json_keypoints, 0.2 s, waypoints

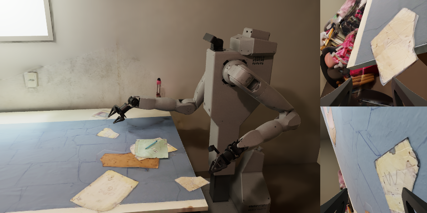R 796 -180 85, 78 36 -51, -46 -22 -86, 68. L 238 519 54, 80 50 -33, 12 -68 -72, 50. Base. Head 0 60. Camera 645 1764 884, -10 -93 -34, -99 11 0
{"right": {"points": [702.6, -223.0, 146.6, 816.5, -169.9, 122.9, 775.5, -189.4, 47.0]}, "left": {"points": [141.8, 459.0, 94.1, 242.1, 495.2, 28.9, 233.4, 542.7, 79.4]}, "base": [0.0, 0.0, 0.000], "head": [-0.001, 1.047]}

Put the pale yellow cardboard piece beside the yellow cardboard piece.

{"right": {"points": [710.1, -233.4, 154.5, 817.9, -180.3, 118.8, 785.7, -204.9, 58.6]}, "left": {"points": [139.8, 457.7, 82.7, 239.8, 500.5, 21.0, 233.3, 540.6, 78.1]}, "base": [0.0, 0.0, 0.001]}
